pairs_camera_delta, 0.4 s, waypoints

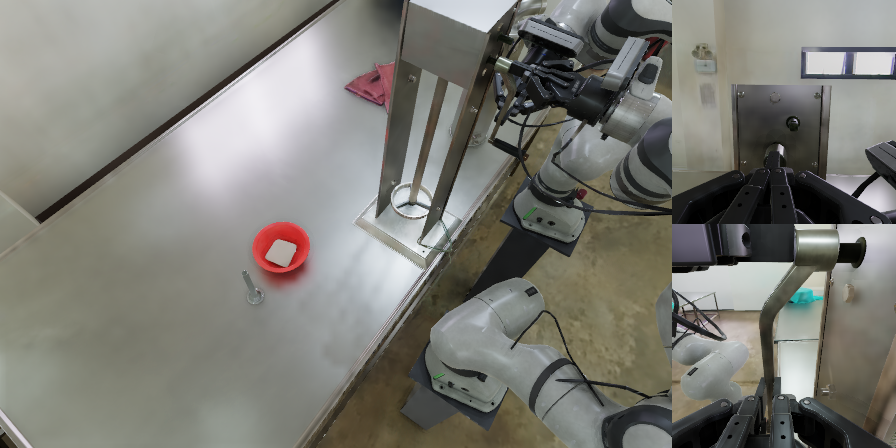R 350 -226 882, -61 78 -14, -77 -54 34, 10. L 337 -288 775, -79 -52 33, 61 -68 40, 0. Camera 1198, -1 -52 -85

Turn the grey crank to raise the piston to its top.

R: position x=+1 y=+0 z=+2 rotation rx=+0.3 ry=-0.2 rz=+0.0 grip=-7 | L: position x=-4 y=-3 z=+2 rotation rx=+0.0 ry=+0.0 rz=+0.0
